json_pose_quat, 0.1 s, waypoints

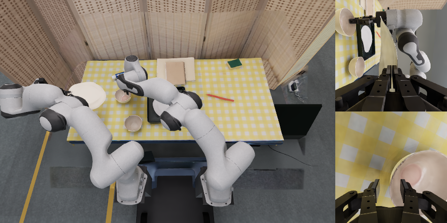R 574 310 55, -7 19 -98, -37 91 21, 34. L 417 614 281, 11 -98 -14, 2 -14 99, 3. Camera -198 3 1233, 46 3 -89, 2 -100 -2
{"right": {"position": [0.574, 0.310, 0.055], "rotation": [0.016, 0.189, -0.976, -0.102], "gripper": 0.034}, "left": {"position": [0.417, 0.614, 0.281], "rotation": [0.655, 0.754, 0.043, 0.036], "gripper": 0.003}}

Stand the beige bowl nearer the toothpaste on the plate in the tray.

{"right": {"position": [0.572, 0.309, 0.056], "rotation": [0.020, 0.186, -0.977, -0.101]}, "left": {"rotation": [0.656, 0.753, 0.044, 0.035], "gripper": 0.001}}
